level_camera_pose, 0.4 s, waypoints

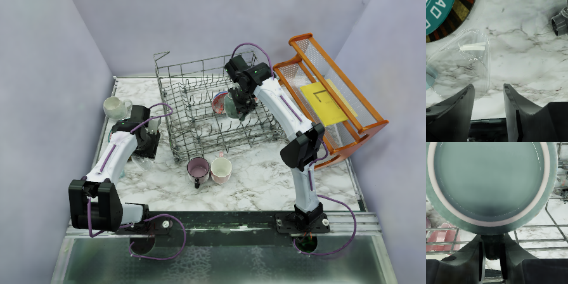R 118 740 546, -5 94 33, 96 -5 29, 15. L -249 834 406, -1 96 29, 99 6 -15, 35. Camera 948, 1 87 49, 100 -1 0
R530685386495594533596495529015 L438708351499596529599506485035

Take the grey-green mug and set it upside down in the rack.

R529695386496596528596496528000 L438715354500595532599505486036
